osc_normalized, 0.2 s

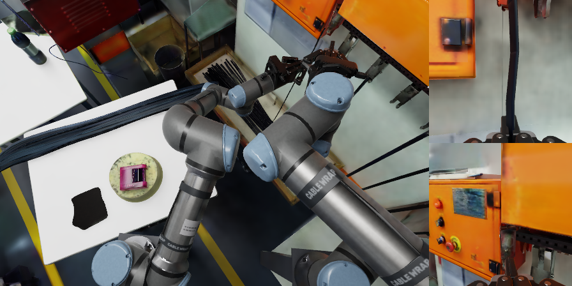R 581 -241 527, 97 -24 -8, -24 -97 1, 0. L 733 -266 279, 50 -86 8, -86 -50 0, 6. Camera 78 6 1071, 36 6 -93, 8 -100 -4

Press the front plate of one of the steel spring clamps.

[-0.006, -0.001, -0.005, 0.003, 0.002, 0.007, 1.00, 0.000, 0.000, 0.000, 0.000, 0.000, 0.000, 1.00]
